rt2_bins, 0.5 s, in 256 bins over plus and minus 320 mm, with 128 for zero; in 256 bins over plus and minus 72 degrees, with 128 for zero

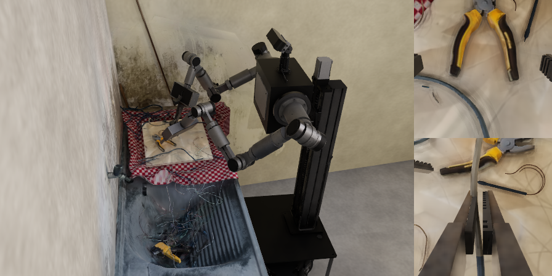R 471 -170 138, 35 23 -91, 54 -84 -1, 5. L 509 -64 97, 39 -51 -77, -80 -60 0, 92. Camera 497 1559 1202, -9 -82 -56, -99 10 0

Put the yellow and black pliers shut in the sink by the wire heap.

0 128 128 128 128 128 128 255 136 114 113 128 129 127 0
